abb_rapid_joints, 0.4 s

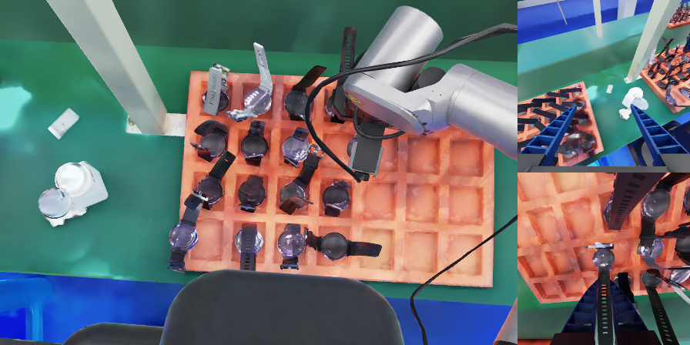R joints -80 -46 88 -83 99 -66 -24, 410 -164 79, -1 -6 -100, 14 99 -6, 19. L joints 33 25 56 -125 -88 -77 -37, 240 422 234, 75 -28 -60, -37 -93 -2, 102. Camera 124 -11 1142, 18 1 -98, 7 -100 0
T_ROB_R: MoveAbsJ [-79.9,-46.2,88.0,-82.6,98.7,-66.5,-24.4], vmax, fine, tool0;
T_ROB_R: g_MoveTo 19.4;
T_ROB_L: MoveAbsJ [32.7,24.7,56.2,-124.5,-88.2,-76.6,-36.5], vmax, fine, tool0;
T_ROB_L: g_MoveTo 102.2;

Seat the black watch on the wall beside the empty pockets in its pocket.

T_ROB_R: MoveAbsJ [-81.5,-47.9,87.3,-85.4,97.6,-68.2,-23.4], vmax, fine, tool0;
T_ROB_R: g_MoveTo 0.0;
